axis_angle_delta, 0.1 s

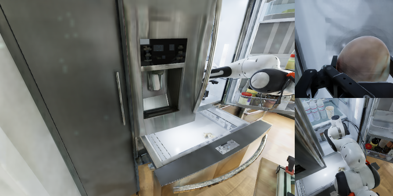R 651 -483 283, 4 -11 -99, -87 49 -9, 80. Camera 278 554 768, 65 -62 -43, -70 -72 -2

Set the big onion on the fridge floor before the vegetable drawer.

position: 0.0 0.0 0.0; gripper: 8.9
